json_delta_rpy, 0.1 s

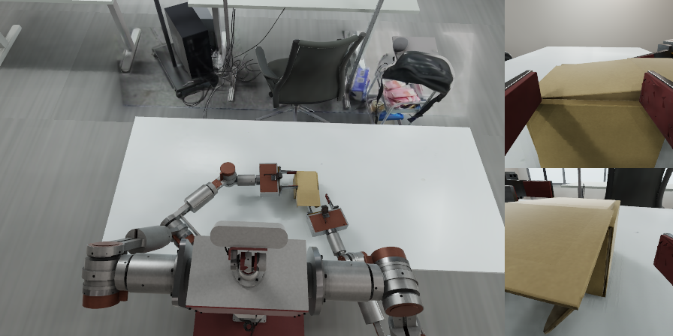R 401 -286 75, 95 27 -16, 27 -96 0, 84. L 486 -184 94, 5 -100 0, -100 -5 0, 66. Camera -129 -10 1359, 47 1 -88, 4 -100 1

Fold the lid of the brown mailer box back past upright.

{"right": {"position": {"x": 9.0, "y": 0.8, "z": 18.8}, "rotation": {"roll": 0.1, "pitch": -1.1, "yaw": -0.3}}, "left": {"grip": 0.78}}
